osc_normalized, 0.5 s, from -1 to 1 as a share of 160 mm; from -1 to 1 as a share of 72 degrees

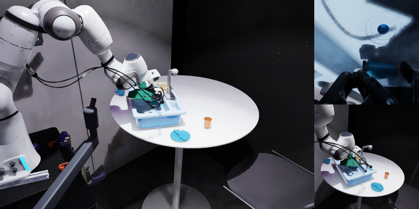R 689 28 64, 44 12 -89, -47 88 -11, 66. Camera 39 -903 673, 51 71 -48, 81 -58 0

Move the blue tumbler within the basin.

[-0.002, 0.000, 0.000, 0.004, -0.001, 0.002, 0.50]
